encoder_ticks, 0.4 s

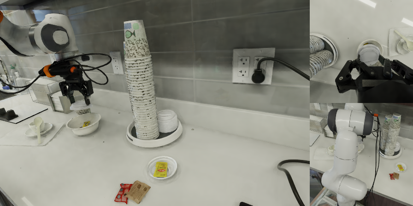R joints 6 17 18 -116 -8 131 3, 538 231 145, -3 -3 -100, -44 90 -1, 72. Camera 215 -515 423, 67 64 -39, 65 -75 -11
2119,2244,2249,723,1957,3542,2086,72

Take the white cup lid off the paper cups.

2076,2160,2231,543,1998,3672,2067,32
